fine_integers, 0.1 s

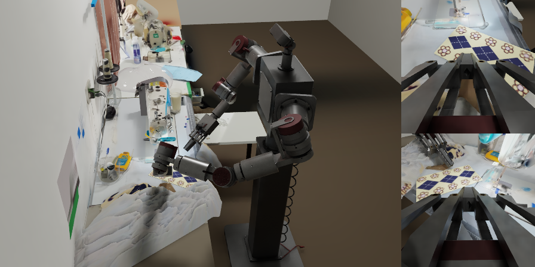R 389 -60 65, 70 44 -57, 53 -85 0, 0. L 504 104 35, -5 -71 -71, -100 7 1, 0. Camera 481 1561 1263, -8 -82 -56, -100 10 0
38880,-6026,6532,-24754,-7173,-13018,0,50441,10381,3546,16945,-18017,6926,0

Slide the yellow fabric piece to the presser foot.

38891,-6035,6534,-24756,-7159,-13026,0,50347,10293,3276,16977,-18036,6877,0
